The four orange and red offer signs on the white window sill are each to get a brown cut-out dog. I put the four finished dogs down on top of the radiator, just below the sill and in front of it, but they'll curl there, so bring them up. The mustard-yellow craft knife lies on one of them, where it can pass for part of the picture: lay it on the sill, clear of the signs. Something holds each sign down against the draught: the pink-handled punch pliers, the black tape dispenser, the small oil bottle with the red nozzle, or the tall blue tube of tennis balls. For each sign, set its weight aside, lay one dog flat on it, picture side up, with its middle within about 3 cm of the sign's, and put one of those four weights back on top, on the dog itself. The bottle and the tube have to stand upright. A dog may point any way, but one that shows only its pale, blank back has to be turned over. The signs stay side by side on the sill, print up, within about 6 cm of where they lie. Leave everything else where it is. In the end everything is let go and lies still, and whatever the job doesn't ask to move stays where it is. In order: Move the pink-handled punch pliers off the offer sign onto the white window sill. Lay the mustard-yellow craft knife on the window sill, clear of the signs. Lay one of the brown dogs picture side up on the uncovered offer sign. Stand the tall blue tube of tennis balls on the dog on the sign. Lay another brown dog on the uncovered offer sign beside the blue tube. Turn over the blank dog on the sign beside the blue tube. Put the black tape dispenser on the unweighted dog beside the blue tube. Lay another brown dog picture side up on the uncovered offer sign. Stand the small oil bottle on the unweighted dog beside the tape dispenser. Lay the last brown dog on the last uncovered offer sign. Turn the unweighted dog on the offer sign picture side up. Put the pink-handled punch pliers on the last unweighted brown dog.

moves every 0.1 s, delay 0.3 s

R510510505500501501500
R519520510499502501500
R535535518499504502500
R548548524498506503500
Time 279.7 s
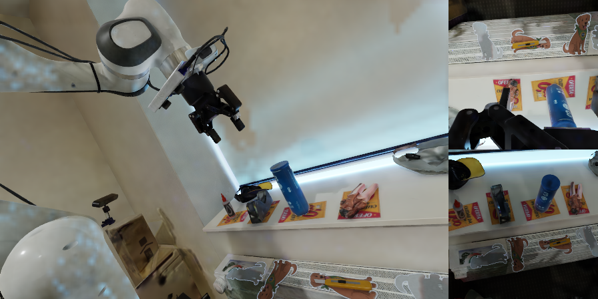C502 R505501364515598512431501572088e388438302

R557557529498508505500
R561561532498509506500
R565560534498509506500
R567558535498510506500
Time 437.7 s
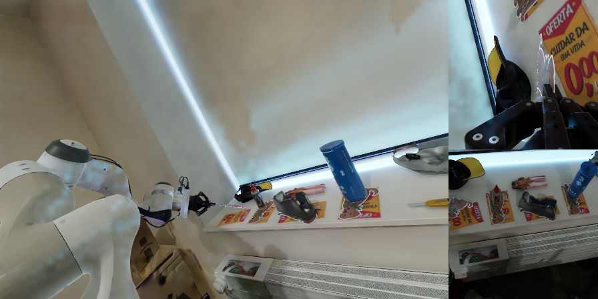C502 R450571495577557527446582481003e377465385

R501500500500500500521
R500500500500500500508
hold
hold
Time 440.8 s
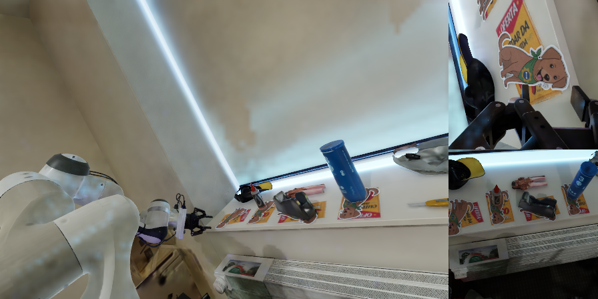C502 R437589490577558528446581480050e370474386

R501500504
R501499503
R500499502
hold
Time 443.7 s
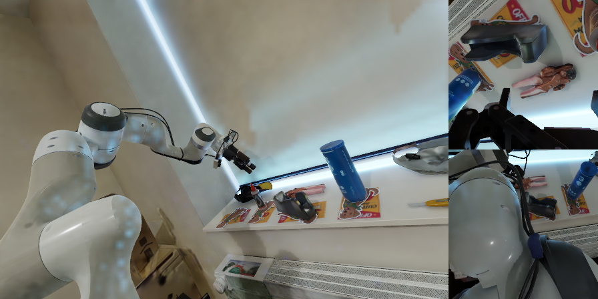C502 R518549464537590479484529594088e419455389

R559550506514536509500
R558558508514536510500
R556563509513535510500
R554565509513533509500
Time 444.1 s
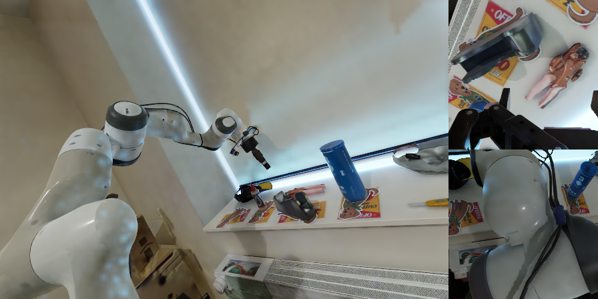C502 R535555461518597485519512597088e436463392

R542558510510525506500
R530551510507517504500
R515531512504510502500
R505514513502505500500
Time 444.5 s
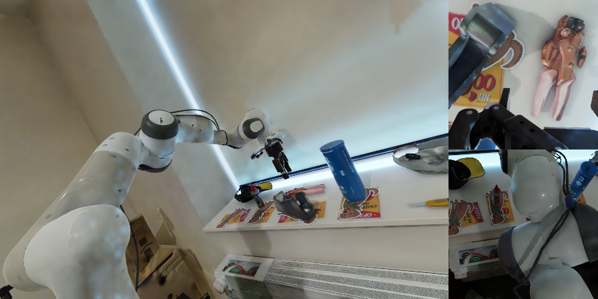C502 R551574460503600495552503585088e454478394

R500501512
R499495510
R499495506
R499497504
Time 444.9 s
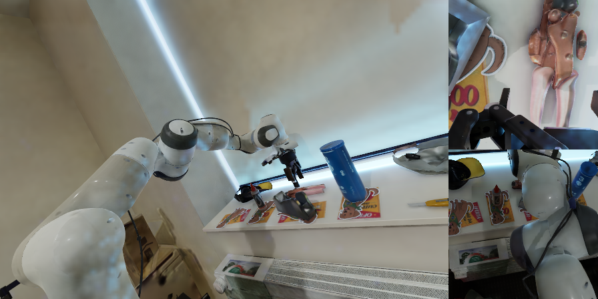C502 R557585461500600499561501579088e462490393

hold
hold
hold
hold
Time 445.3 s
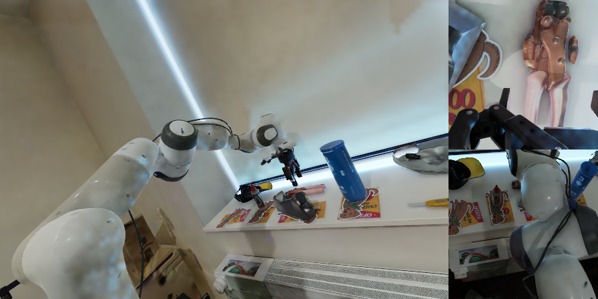C502 R557584463500600500561500579088e462490393

hold
R501512499
R502524500499501500500
R502533500
R504539502
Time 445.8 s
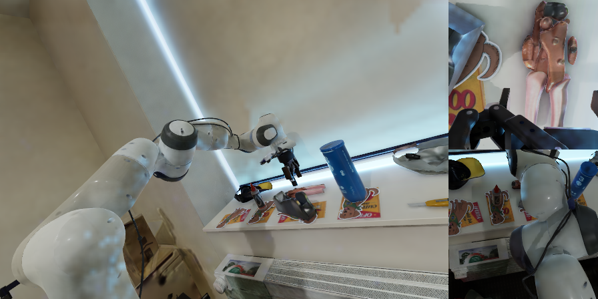C502 R557584463500600500562500579088e462490393

R506534503
R507527504
R507519505503500499500
R507514505503500499500
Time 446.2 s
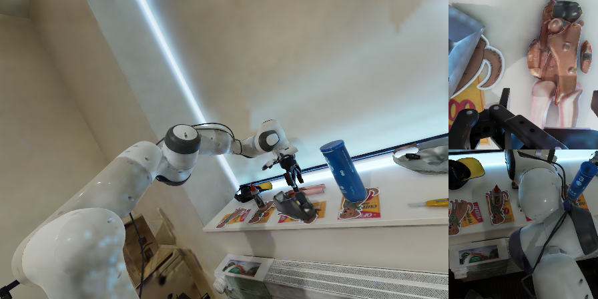C502 R555592462499600498562503578088e463494394

R506508505503500499500
R506504505503500499500
R505502505503501499500
R505501505503501499500
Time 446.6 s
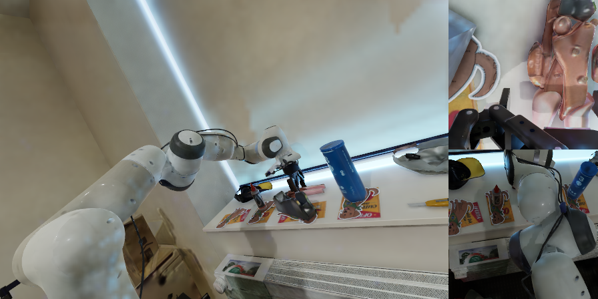C502 R556599462499600497562503578088e463499394

R505501505503500499500
R505501504503500500500
R504501503
R503500501
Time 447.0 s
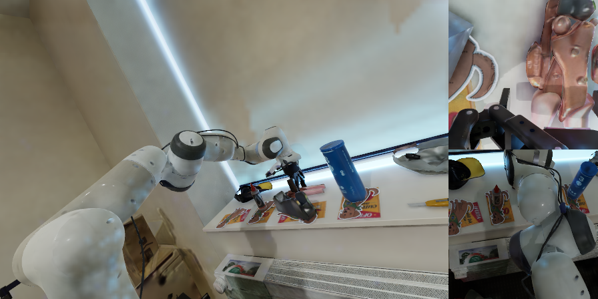C502 R556599462500600497563502578088e464500394

R503500500
hold
hold
hold
